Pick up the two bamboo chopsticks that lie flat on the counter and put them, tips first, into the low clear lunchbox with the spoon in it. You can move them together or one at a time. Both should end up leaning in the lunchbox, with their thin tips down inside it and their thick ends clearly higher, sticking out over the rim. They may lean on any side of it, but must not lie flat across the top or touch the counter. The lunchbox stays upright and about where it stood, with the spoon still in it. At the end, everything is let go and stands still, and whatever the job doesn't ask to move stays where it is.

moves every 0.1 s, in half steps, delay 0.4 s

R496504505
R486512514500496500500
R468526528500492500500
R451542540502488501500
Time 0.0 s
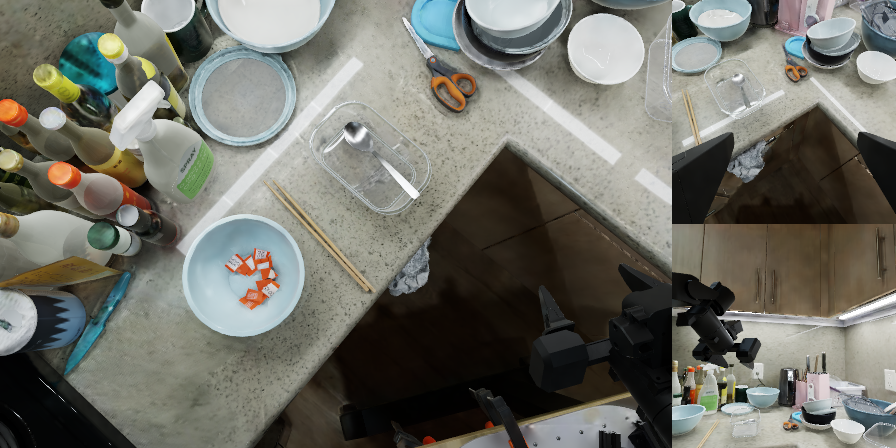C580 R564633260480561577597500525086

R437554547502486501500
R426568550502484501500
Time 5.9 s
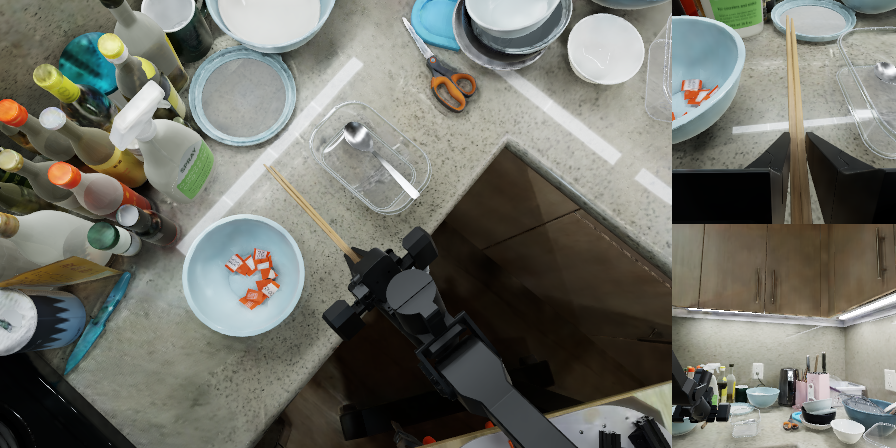C580 R503688272443555562574502567009

hold
R515496513500500497492
R556490539496496492492
R605480565493492489492
R634474568492490488492
R628470555494490492492
R588476532497492497492
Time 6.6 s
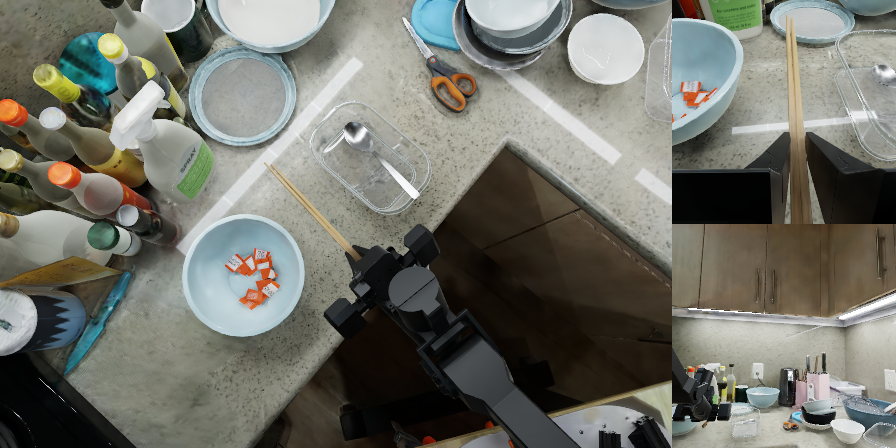C580 R505688274443555561574501567009

R538490511
R506498500
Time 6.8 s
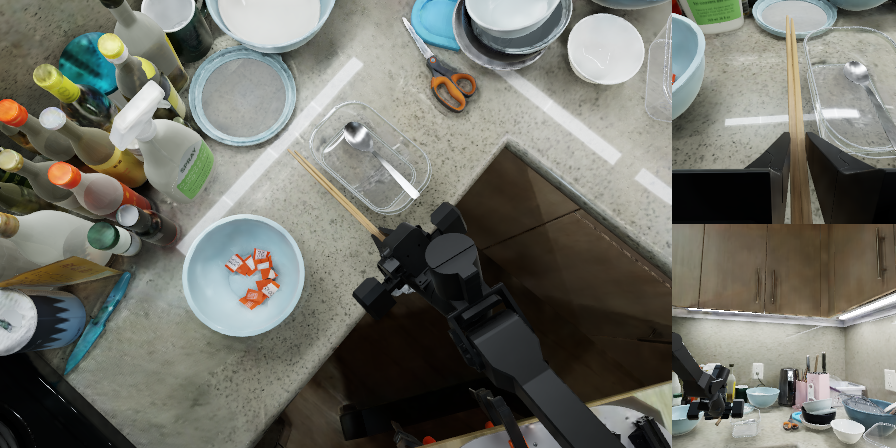C580 R517685281444559558572500569008

hold
hold
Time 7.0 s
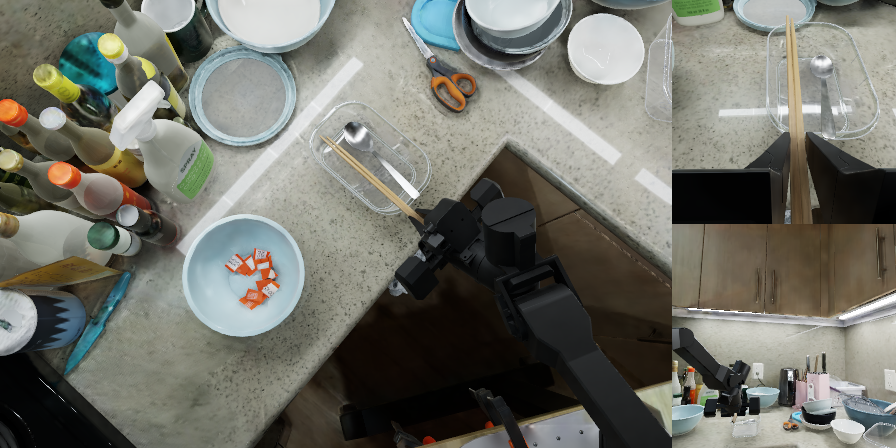C580 R529682286443562555570500572008

hold
hold
